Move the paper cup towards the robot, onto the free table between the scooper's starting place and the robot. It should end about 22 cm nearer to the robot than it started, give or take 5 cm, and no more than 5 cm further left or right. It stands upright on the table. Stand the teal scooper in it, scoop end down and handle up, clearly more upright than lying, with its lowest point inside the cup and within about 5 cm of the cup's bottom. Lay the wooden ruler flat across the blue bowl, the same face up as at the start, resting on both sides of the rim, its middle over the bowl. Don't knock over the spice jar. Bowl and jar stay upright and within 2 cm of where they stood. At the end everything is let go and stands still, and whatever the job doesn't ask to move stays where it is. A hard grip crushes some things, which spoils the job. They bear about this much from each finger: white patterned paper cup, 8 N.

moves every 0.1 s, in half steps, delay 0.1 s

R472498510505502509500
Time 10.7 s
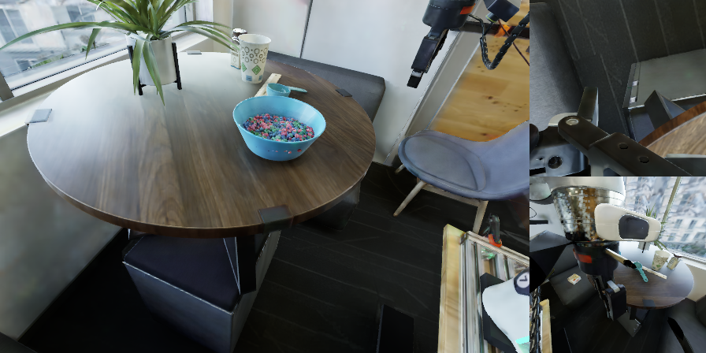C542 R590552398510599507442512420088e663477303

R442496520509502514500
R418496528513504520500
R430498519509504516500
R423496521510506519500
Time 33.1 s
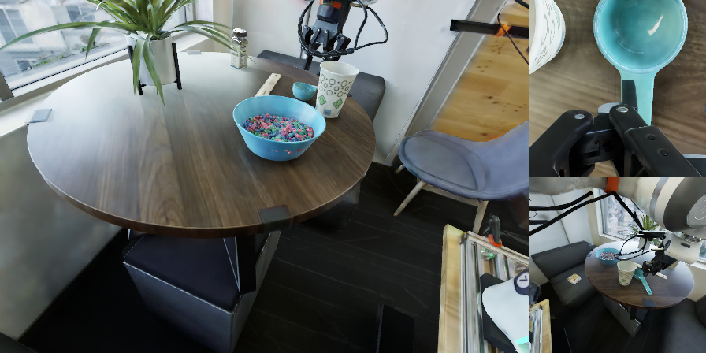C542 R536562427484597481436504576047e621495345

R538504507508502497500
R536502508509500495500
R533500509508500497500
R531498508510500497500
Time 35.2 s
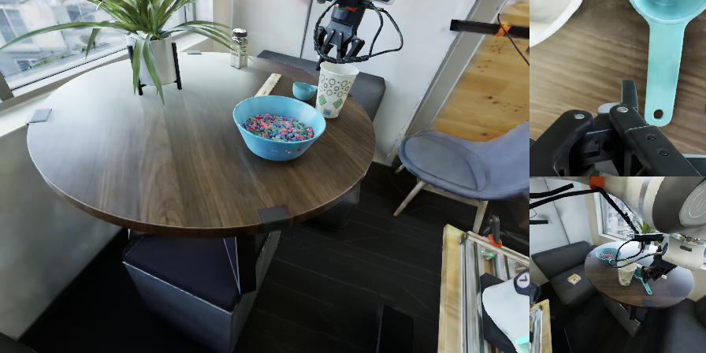C542 R544563429486598488436500577047e626490340

R499536502
R497540501
R497536501
R497534503
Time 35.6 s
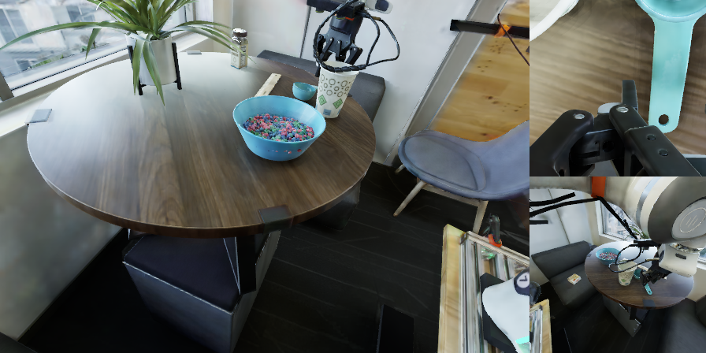C542 R545568428486598488436500577047e626490340

R495532502
R494528504
R494526504
R493522506
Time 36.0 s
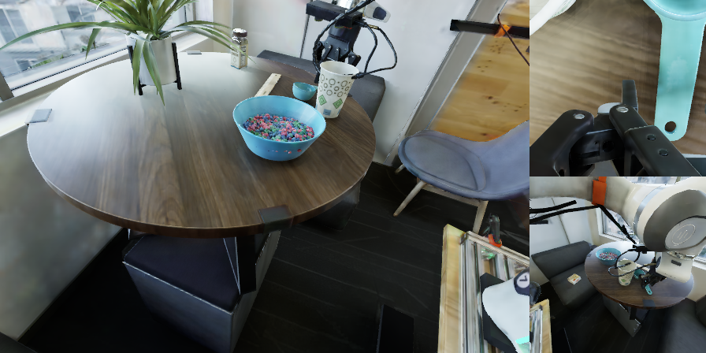C542 R545572428486598488436500577047e626490340

R491522505
R491522505
R491522505
R491518505
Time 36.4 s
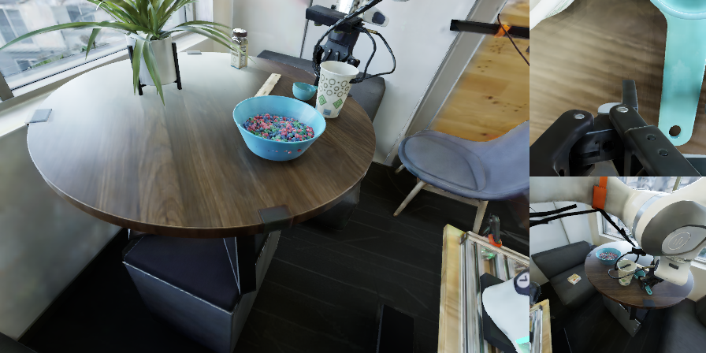C542 R545574428486598488436500577047e626490340

R491514507
R491510507499502502460
R489508506499502502460
R489508506499502502460
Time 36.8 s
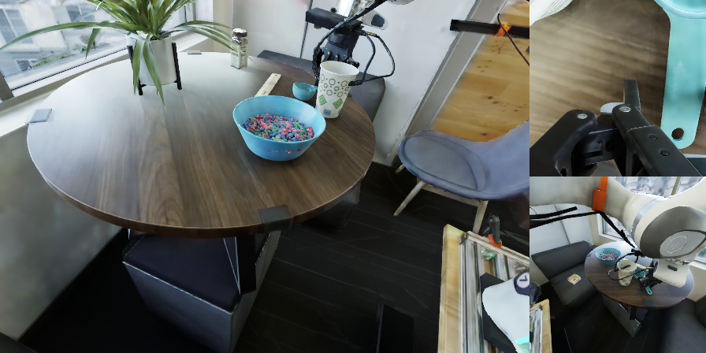C542 R545575428486598489436500577035e626490340

R490506504497500501465
R490506504497500501474
R491506505497500501475
R491506505497500501475
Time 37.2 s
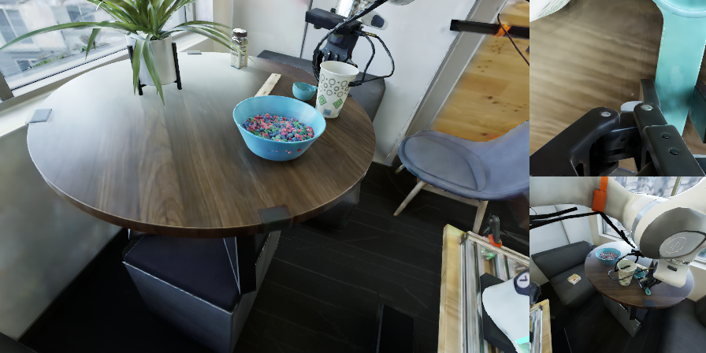C542 R545575428486598489436500577025e625490340

R491506505
R494506504
R497506501
R500506500
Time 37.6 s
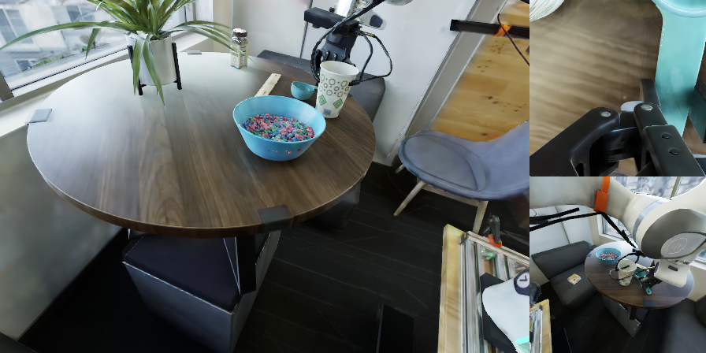C542 R544575429485598489437499577025e625490341

R501506498
R503506499
R503506497
R503506497
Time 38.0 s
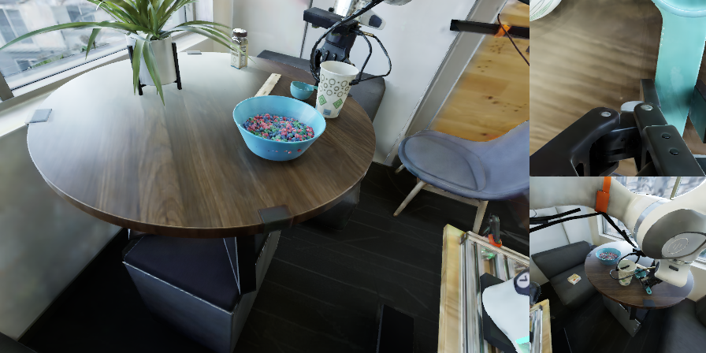C542 R544575429485598489437499577025e624491341

R503506497
R503506497
R503506497
R503506497
R498476499501500496490
R493448502506498491490
R481420505515496484490
R475396509524496477490
R472384506531498469490
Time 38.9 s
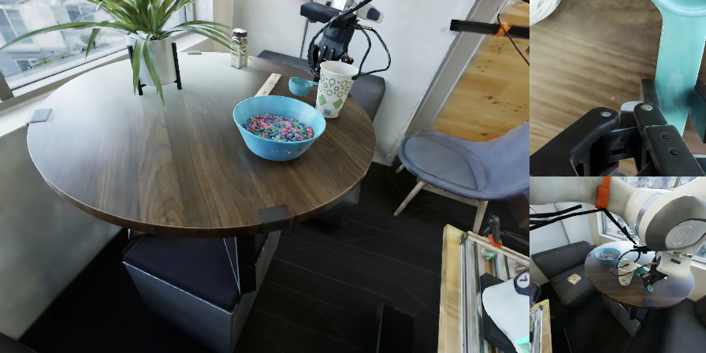C542 R541569430490599493434499575025e622492341

R473382504536498465490
R484386498539498462490
R493388495541498462490
R504390491543498463490
